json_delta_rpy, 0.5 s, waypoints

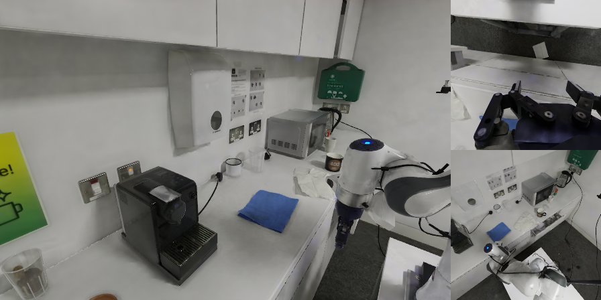R 303 123 73, 4 -14 -99, -13 98 -15, 88. Camera 226 789 590, 61 -71 -36, -76 -65 0

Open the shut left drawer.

{"arm": {"position": {"x": 39.2, "y": 90.0, "z": -64.1}, "rotation": {"roll": -24.4, "pitch": -7.2, "yaw": 22.8}}}
